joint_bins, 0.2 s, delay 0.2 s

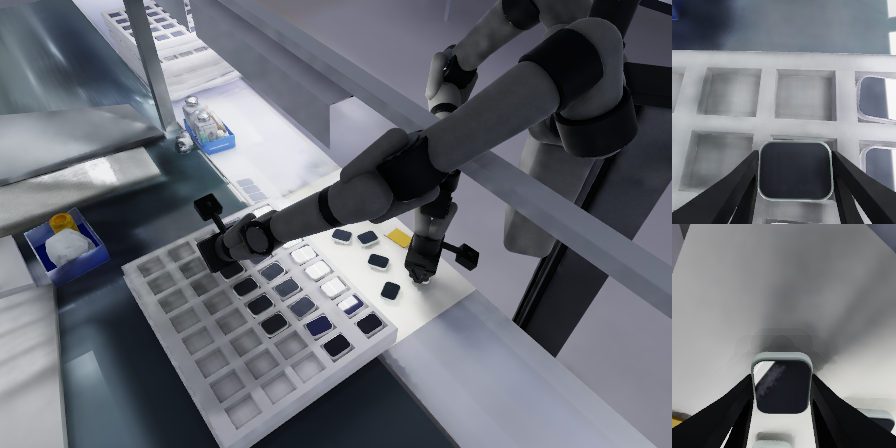R joints -39 16 -97 -108 -59 12 -77, 184 107 7, 1 -1 -100, 5 100 -1, 36. L joints -60 26 -86 -40 75 1 -21, 608 235 84, 62 -36 -70, -53 -84 -4, 47. Camera 170 806 846, 20 -67 -71, -96 -29 0

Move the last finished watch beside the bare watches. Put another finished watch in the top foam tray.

128 127 128 128 128 128 128 84 128 128 128 128 128 128 128 116
